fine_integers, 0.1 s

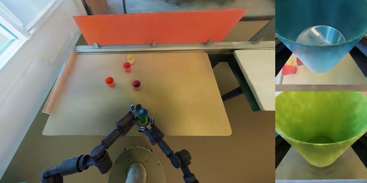R 521 -40 55, 69 52 -50, 61 -80 0, 68. L 563 -26 185, 69 -52 -50, -64 -13 -75, 67. Base. Camera 394 -38 836, 43 5 -90, 4 -100 -4
52097,-4049,5544,-23484,-7888,-13450,6753,56332,-2645,18494,-16878,19234,-14475,6680,0,0,0

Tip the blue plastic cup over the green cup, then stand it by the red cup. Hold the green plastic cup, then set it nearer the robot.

52075,-4036,5520,-23481,-7914,-13434,6200,56604,-2672,18403,-13932,20476,-13538,6090,-5,-1,3
